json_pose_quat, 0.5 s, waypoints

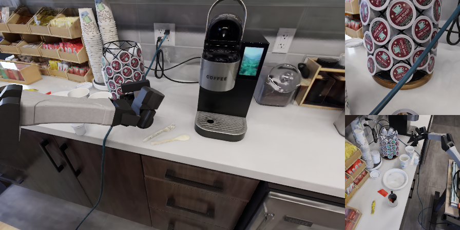R 573 -267 66, 78 60 -16, 61 -79 2, 63. Camera 70 -580 453, 77 24 -59, 30 -95 0
{"arm": {"position": [0.573, -0.267, 0.066], "rotation": [0.201, -0.720, -0.251, -0.615], "gripper": 0.063}}

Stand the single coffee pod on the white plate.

{"arm": {"position": [0.584, -0.258, 0.030], "rotation": [0.211, -0.735, -0.231, -0.602]}}
